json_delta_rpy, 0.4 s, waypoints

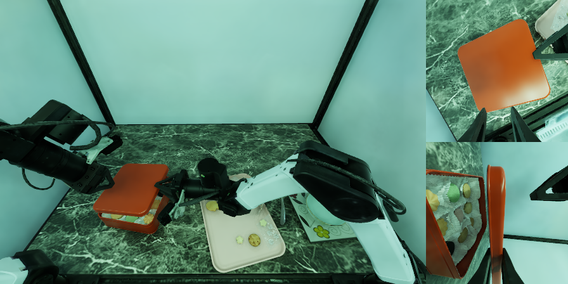R 236 170 124, 17 98 -13, 2 13 99, 14. L 199 291 201, 34 -18 -92, -48 -87 -1, 36. Camera -87 1 580, 76 1 -65, 0 -100 -1

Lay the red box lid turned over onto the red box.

{"right": {"position": {"x": 2.0, "y": 12.0, "z": -10.0}, "rotation": {"roll": -0.7, "pitch": 0.3, "yaw": -0.2}, "grip": 0.00}, "left": {"position": {"x": -0.2, "y": -0.3, "z": -0.1}, "rotation": {"roll": -0.2, "pitch": 0.1, "yaw": -0.4}}}
